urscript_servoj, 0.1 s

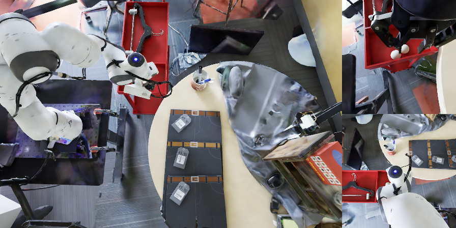R joints 43 21 -11 -142 16 160 -59, 404 229 48, -2 1 -100, 96 -27 -3, 55. Camera 559 -212 1197, 0 24 -97, 100 0 0
servoj([0.7469, 0.3593, -0.1932, -2.4824, 0.2876, 2.7954, -1.0229])
rq_move(96)

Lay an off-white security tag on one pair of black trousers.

servoj([0.7927, 0.4370, -0.1550, -2.4107, 0.2405, 2.8223, -1.0642])
rq_move(97)
